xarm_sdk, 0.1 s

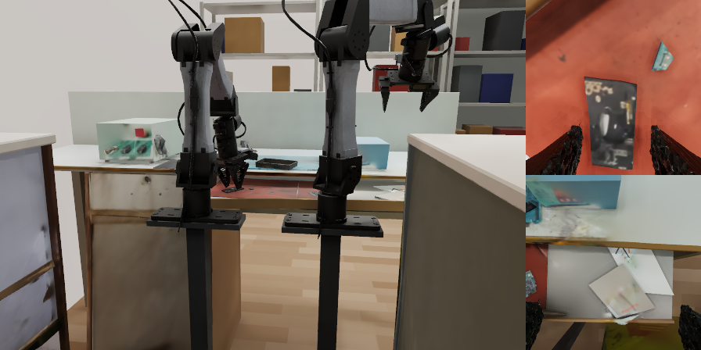R 276 -340 255, 48 2 -88, 2 -100 -2, 94. L 285 129 25, 12 -10 -99, -55 -83 2, 49. Camera -828 -113 300, 97 13 -21, 14 -99 0
right.set_servo_cartesian([275.7, -339.7, 254.9, -179.0, -28.7, 0.7])
right.set_gripper_position(850)
left.set_servo_cartesian([285.1, 129.4, 24.7, 179.1, -8.9, -33.3])
left.set_gripper_position(446)

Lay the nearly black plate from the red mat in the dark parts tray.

right.set_servo_cartesian([275.7, -339.6, 254.6, -179.0, -28.7, 0.7])
left.set_servo_cartesian([287.9, 129.7, 18.7, 179.5, -9.8, -33.3])
left.set_gripper_position(434)
